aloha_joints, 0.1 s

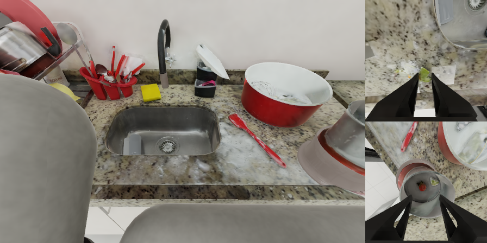R joints -75 99 -63 -110 19 27 -78, 377 -434 217, 6 12 -99, 88 -47 0, 59. L joints -43 97 -59 -120 95 51 13, 330 376 24, 10 -2 -99, -8 -100 1, 27. Torso joints 639. Base. Camera 63 60 476, 71 0 -71, 1 -100 0
[-0.759, 1.685, -1.036, -2.086, 1.660, 0.887, 0.231, 0.30, -1.304, 1.736, -1.092, -1.912, 0.326, 0.472, -1.361, 0.65, 0.639, 0.000, 0.000, 0.000]

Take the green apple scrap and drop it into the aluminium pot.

[-0.826, 1.726, -1.017, -2.126, 1.729, 0.951, 0.231, 0.24, -1.334, 1.740, -1.103, -2.008, 0.327, 0.377, -1.376, 0.67, 0.639, 0.000, 0.000, 0.000]
